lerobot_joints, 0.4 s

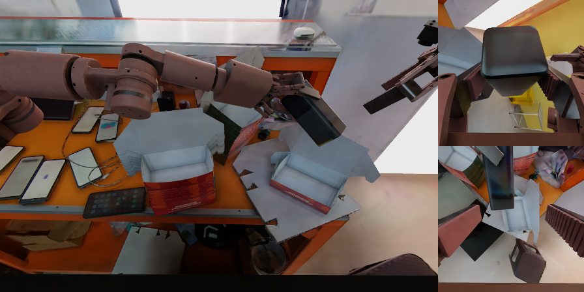R joints 11 40 61 -105 107 121 36, 374 -275 368, 34 33 -88, 70 -71 0, 80. L joints -12 83 -3 -84 -70 20 -101, 432 -177 318, 14 -93 -35, -32 -38 87, 56. Torso joints 81. Base. Head 0 46. Camera 58 0 576, 69 1 -72, 0 -100 0
{"right_j1.pos": 10.9, "right_j2.pos": 39.7, "right_j3.pos": 61.4, "right_j4.pos": -105.3, "right_j5.pos": 107.2, "right_j6.pos": 120.8, "right_j7.pos": 36.1, "right_grip.pos": 98, "left_j1.pos": -11.6, "left_j2.pos": 83.1, "left_j3.pos": -2.8, "left_j4.pos": -84.2, "left_j5.pos": -69.8, "left_j6.pos": 19.6, "left_j7.pos": -101.3, "left_grip.pos": 68, "t1.pos": 81.3, "forward.pos": 0.0, "left.pos": 0.0, "turn_left.pos": 0.0, "pan.pos": 0.0, "tilt.pos": 45.8}

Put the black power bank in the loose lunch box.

{"right_j1.pos": 10.9, "right_j2.pos": 39.7, "right_j3.pos": 61.4, "right_j4.pos": -105.3, "right_j5.pos": 107.2, "right_j6.pos": 120.8, "right_j7.pos": 36.1, "right_grip.pos": 100, "left_j1.pos": -12.1, "left_j2.pos": 84.8, "left_j3.pos": -1.3, "left_j4.pos": -81.2, "left_j5.pos": -74.1, "left_j6.pos": 16.8, "left_j7.pos": -97.0, "left_grip.pos": 19, "t1.pos": 81.3, "forward.pos": 0.0, "left.pos": 0.0, "turn_left.pos": 0.0, "pan.pos": 0.0, "tilt.pos": 45.6}
